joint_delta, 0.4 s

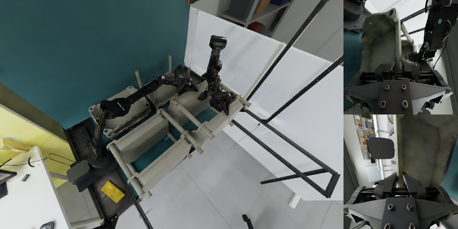R joints 35 -16 26 57 42 11, -336 -199 301, -84 25 -49, 50 0 -87, 11. L joints 3 35 -37 -62 51 0, -111 -197 297, -64 -68 -34, -47 0 88, 15. Camera -451 275 867, 43 -36 -83, -63 -77 0

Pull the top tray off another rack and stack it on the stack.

R499498502495497504489 L493493506515495497485
